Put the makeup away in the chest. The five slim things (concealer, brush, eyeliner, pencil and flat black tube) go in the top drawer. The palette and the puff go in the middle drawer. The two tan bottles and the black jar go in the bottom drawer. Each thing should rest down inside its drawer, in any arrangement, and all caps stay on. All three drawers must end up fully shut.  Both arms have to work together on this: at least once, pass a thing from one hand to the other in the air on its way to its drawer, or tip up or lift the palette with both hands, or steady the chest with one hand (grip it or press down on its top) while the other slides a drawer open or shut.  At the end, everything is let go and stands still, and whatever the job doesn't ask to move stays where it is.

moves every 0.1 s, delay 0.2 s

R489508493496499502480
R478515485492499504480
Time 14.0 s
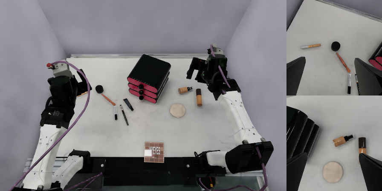C559 R568671386497554584598518491089 L424661367480533592596485526089

R479515485492499504485
R473520480490499504500
R474523476488500505500
R470526472486500505500
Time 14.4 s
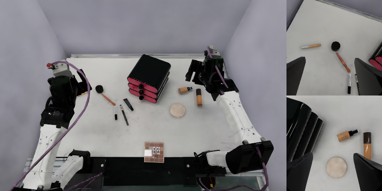C559 R561675382493560580597521492069 L424661367480533592596485526089

R477519477489500504500
R479519476489501503500
R479521473489502503500
R474525468487501503500
